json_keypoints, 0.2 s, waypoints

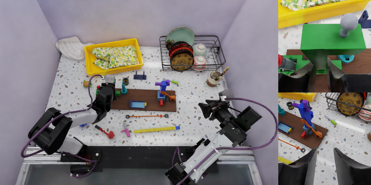R 191 -296 245, 88 41 -22, 43 -91 1, 32. L 350 162 94, 93 -4 -36, -4 -100 0, 18. Camera -159 8 966, 49 -1 -87, 0 -100 1
{"right": {"points": [84.7, -345.2, 271.9, 179.7, -272.0, 245.2, 201.8, -319.1, 245.6]}, "left": {"points": [237.8, 166.5, 137.6, 348.8, 143.0, 94.0, 350.3, 181.0, 94.1]}}

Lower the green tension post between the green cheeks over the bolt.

{"right": {"points": [84.6, -344.5, 271.8, 179.9, -271.6, 245.1, 202.1, -319.8, 245.4]}, "left": {"points": [237.5, 167.6, 120.3, 348.9, 151.7, 76.9, 349.8, 175.0, 76.8]}}
